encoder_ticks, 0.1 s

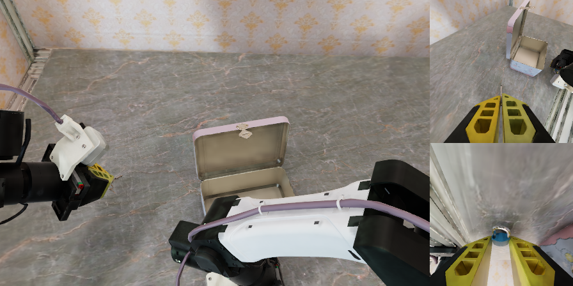R joints 69 109 65 -65 14 -32, 124 -94 18, 9 -39 -92, 97 24 0, 23. L joints -1 49 38 -38 34 32, 231 193 170, 50 -60 -62, -77 -64 0, 0. Camera -98 -19 697, 62 6 -78, 7 -100 -2
2829,3287,2783,1304,2204,1681,23,2035,2609,2482,1621,2439,2417,0

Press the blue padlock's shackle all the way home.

2829,3278,2785,1291,2204,1681,0,2035,2609,2482,1621,2439,2417,0
